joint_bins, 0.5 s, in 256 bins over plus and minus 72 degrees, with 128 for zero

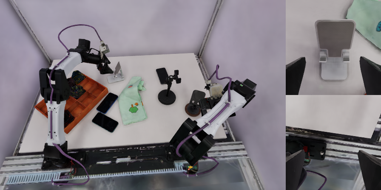R joints -53 60 61 -82 -18 -60, 110 -412 172, 33 7 -94, 16 -99 -1, 86. L joints -10 137 121 -37 53 47, 536 91 118, 21 -85 -48, -97 -25 1, 86. Camera -203 -71 835, 57 -4 -82, -7 -100 0

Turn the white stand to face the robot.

128 128 128 128 128 128 255 121 136 135 134 125 123 255
